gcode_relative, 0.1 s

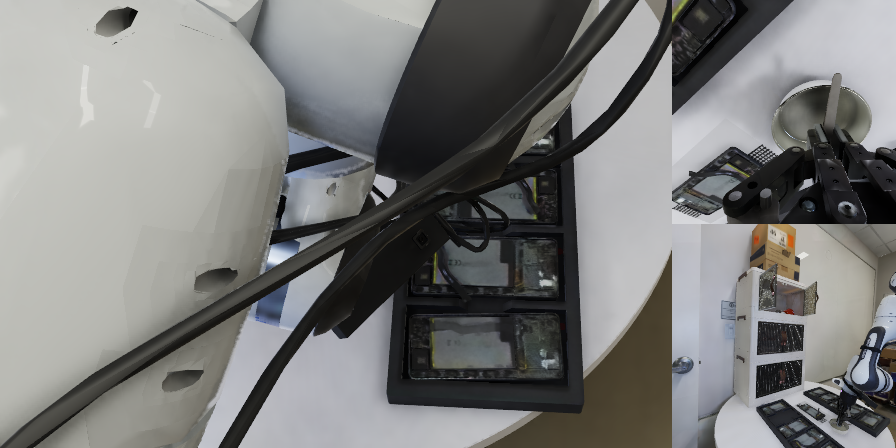R 469 -34 34, 18 22 -96, -76 65 1, 10. Camera 0 -207 864, 53 14 -83, 8 -99 -12

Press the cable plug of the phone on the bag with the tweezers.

G91 G1 X0.0 Y0.0 Z0.0 A0.0 B0.0 C0.0 S26.0
